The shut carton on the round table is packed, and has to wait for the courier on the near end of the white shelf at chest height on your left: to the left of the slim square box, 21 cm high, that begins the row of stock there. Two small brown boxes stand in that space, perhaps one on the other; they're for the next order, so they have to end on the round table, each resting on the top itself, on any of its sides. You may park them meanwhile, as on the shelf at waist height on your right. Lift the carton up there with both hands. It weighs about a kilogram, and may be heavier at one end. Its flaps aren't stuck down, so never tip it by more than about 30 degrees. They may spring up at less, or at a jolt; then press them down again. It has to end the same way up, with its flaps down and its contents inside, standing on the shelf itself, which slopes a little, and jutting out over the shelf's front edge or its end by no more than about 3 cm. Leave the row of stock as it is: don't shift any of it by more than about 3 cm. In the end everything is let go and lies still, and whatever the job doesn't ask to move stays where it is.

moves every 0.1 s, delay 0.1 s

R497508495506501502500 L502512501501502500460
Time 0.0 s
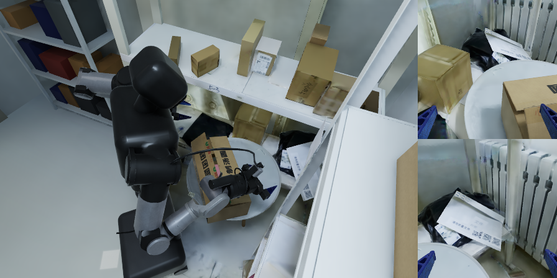C549 R567714380585526545546504411103e451705316 L475716489596527506506500400103e359654467

R494517489512503504500 L504524501501505501460
R490533479518505508500 L507541502501508501460
R486541475524506510500 L510553502502511501460
R482551468527508513500 L512564500503513503460
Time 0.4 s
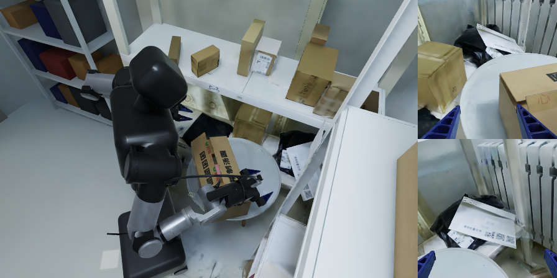C549 R564724373586521547539533414103e445701310 L478731489596528496495502400040e366664475

R478555468529509516500 L514569497503514504460
R475558469528509518500 L516571492503515504476
R473558471527508519500 L517570489502516505495
R471558473526507521500 L516561487502514506500
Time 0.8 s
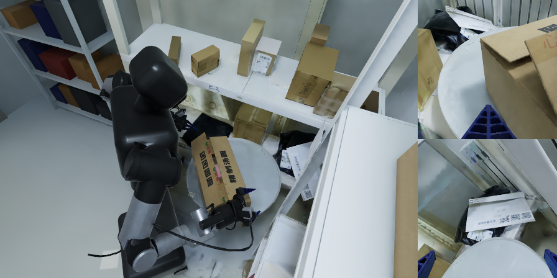C549 R554746361587521545515575436103e446693299 L484760485591534476472505404000e382679486

R470557475525507522500 L515552486502512505500
R466556485525506522500 L512537487501509504500
R462558494525505521500 L509527492500507503500
R462552507521502518500 L504513496500504501500
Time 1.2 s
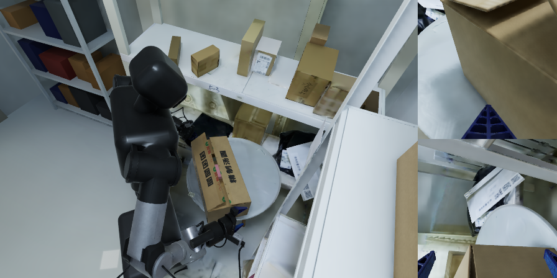C549 R540769354583530547482594472103e455691294 L489777480584540464458505409000e396689489

R464545516517500515500 L501504499
R474530519512500510500
R482520516507499507500
R493508509504499503500
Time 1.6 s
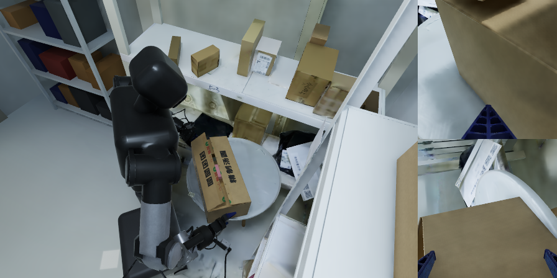C549 R529782360578534552467594489103e459696299 L489778480584540463458505409000e399691489

R498502502
hold
hold
hold
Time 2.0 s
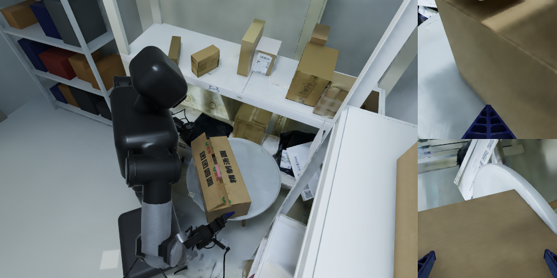C549 R528783361577534554465593491103e460697300 L489778480584540463458505409000e399691489

R497500504500501500500 L502500495
R494500506 L504500490500501500500
R494500510 L505500486
R497500512 L505500486
R497499512 L503499487
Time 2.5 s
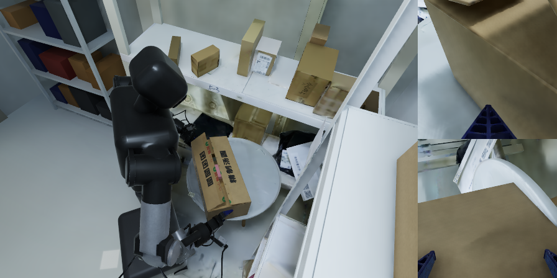C549 R526783365578534553465593491103e458698301 L491778475583541463457505410000e399691489

R497499509 L502498488499501500500
R495499511501499500500 L501497487498502499500
R492499515502497501500 L501495483497503498500
R491497519503496500500 L503493479496504497500
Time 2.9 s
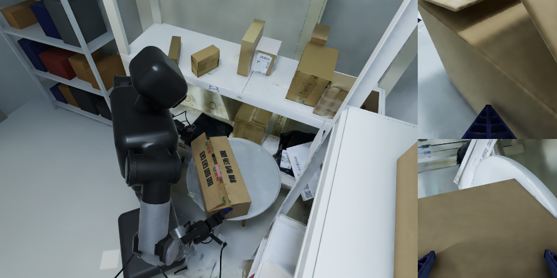C549 R526783366578534552465593491103e457699302 L491778474583541463457505410000e398691488

R490495522503495499500 L504490475495505496500
R491490521502496499500 L505485476496504497500
R491484520502496500500 L505479477496504497500
R497482523502496500500 L510476479495504496500
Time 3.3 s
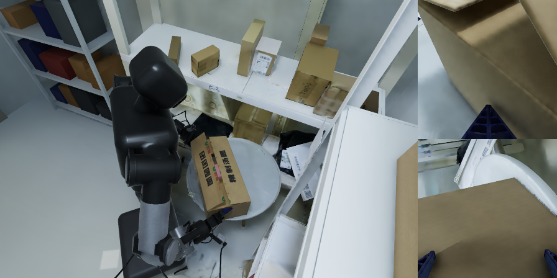C549 R525782366578534553465593492103e457698302 L490777474583542463457505410000e398690489

R502484527502495499500 L513478483495503495500
R509488534503494499500 L518482489495502495500
R515492538503494499500 L522486492495501496500
R522493545502493499500 L527488497496501496500
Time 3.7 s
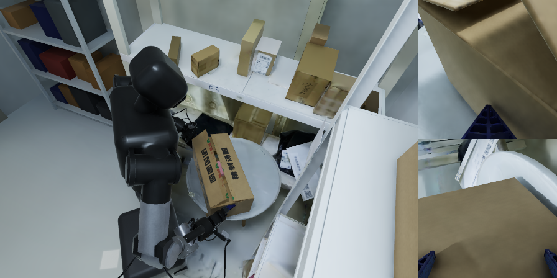C549 R532779371576534555465593491103e460698301 L495774478584541464459505409000e399689491

R525494549502493499500 L529490501496501496500
R526493550502493498500 L530489501496501496500
R526494548502493499500 L530489498496501496500
R521494543502493499500 L527490494496501496500
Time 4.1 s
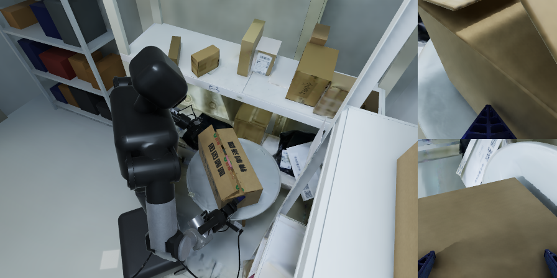C549 R545779381574534558465593490103e468701306 L502774486585541468463505407000e405690493

R515494540502493499500 L524490492496501496500
R505499535502494499500 L518496488495502496500
R500503531502495498500 L515500485495503496500
R493506526502495499500 L511503481496504497500
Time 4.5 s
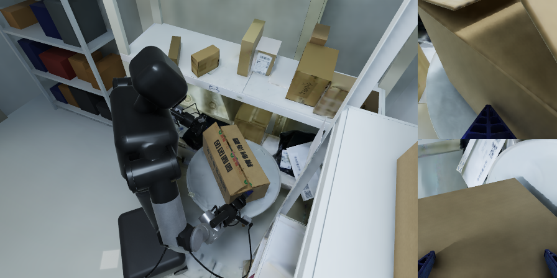C549 R554781388572534560466593489103e477703313 L508775492587541471466505406000e411692492

R491505524502495499500 L510503479496504497500
R492503516501497499500 L506501484497503498500
R494501510500498500500 L503499490499502499500
R497500504500499500500 L501499498500500499500
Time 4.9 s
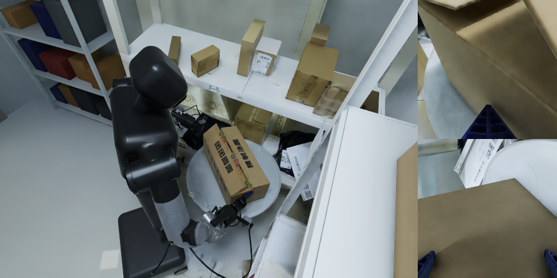C549 R555783389572534560466593488103e480704316 L509778492586541471466505406000e414694491

R501500498500500500500 L500500505500499500500
R504500490 L497500512
R507500483 L494500519
R506501487 L496500514
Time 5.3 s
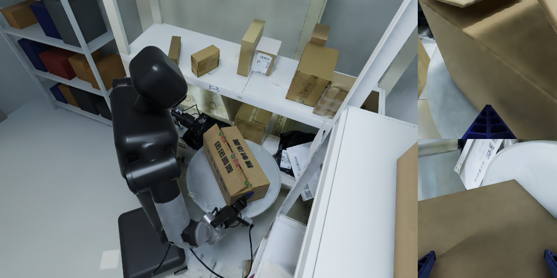C549 R556783385572534560466593489103e480704316 L507778496587541471466505406000e415694491

R501500496 L499500506
hold
hold
hold
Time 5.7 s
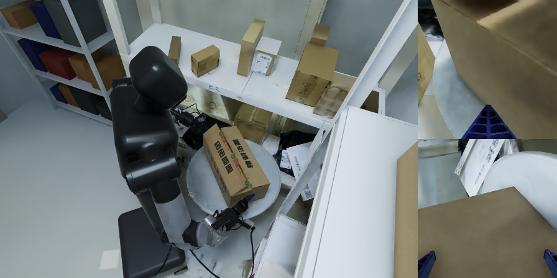C549 R556783385572534560466593489103e481703315 L507778497587541472467505406000e415694492

hold
L495490504500499499540
L489481507500499498540
L479468513501497497540
L474458515501496496540
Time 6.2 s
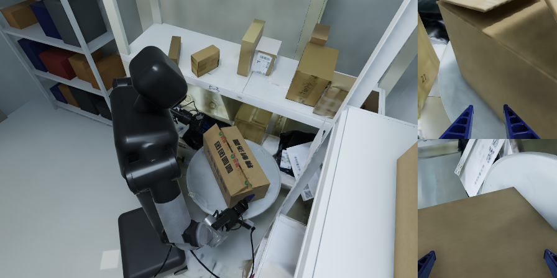C549 R556783384572534560466593488103e481703315 L504772500588539473468506405038e409690494

L475450509500496496540
L480446502500496496530
L492450488499498497514
L503456478498499498500
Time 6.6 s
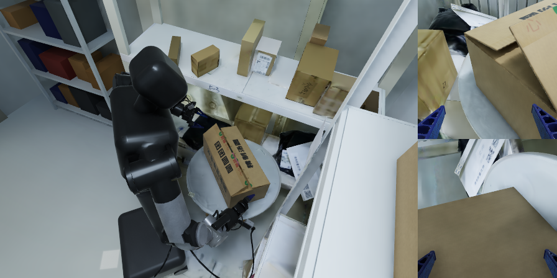C549 R556783384572534560466593488103e481703315 L495752503591535479475507404089e392677497

L518460463497500500500
L528464453496501502500
L533461447495502502500
L534460448495502503500
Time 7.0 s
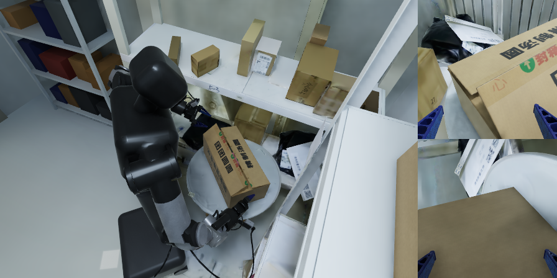C549 R556783384572534560466593488103e481703315 L505735485591536478475501403091e389668500

L534456449494503504500
L532453451494503505500
L529448456494504507500
L527444459494505508500
